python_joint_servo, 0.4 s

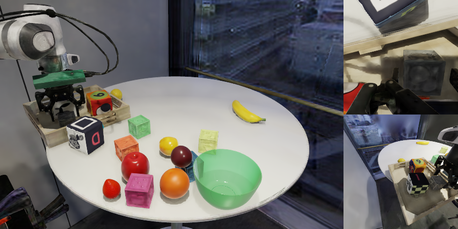R joints 21 7 12 -140 -3 147 -37, 404 262 55, -1 -1 -100, -95 30 1, 75. Camera 185 -490 448, 60 64 -48, 72 -69 0
arm.servo_j([0.358, 0.126, 0.211, -2.450, -0.045, 2.572, -0.639])
arm.gripper.move(0.075)

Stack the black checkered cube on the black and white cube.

arm.servo_j([0.390, 0.137, 0.275, -2.198, -0.040, 2.339, -0.531])
arm.gripper.move(0.088)
